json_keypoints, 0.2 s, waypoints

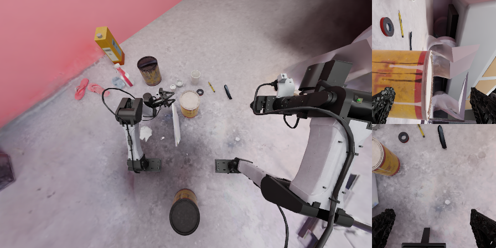R 277 -325 488, 44 0 -90, -1 -100 -1, 94. L 484 118 211, 43 -90 -6, 2 -6 100, 93. Camera 64 0 907, 29 2 -96, 2 -100 -2
{"right": {"points": [224.1, -325.1, 595.7, 277.2, -267.9, 488.2, 276.2, -381.9, 487.5]}, "left": {"points": [432.1, 225.9, 218.0, 484.5, 114.4, 267.0, 482.5, 121.2, 154.2]}}

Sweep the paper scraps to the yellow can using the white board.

{"right": {"points": [224.0, -325.0, 595.8, 277.1, -267.8, 488.3, 276.2, -381.8, 487.6]}, "left": {"points": [434.7, 228.3, 220.3, 486.9, 117.7, 272.1, 488.2, 123.7, 158.3]}}
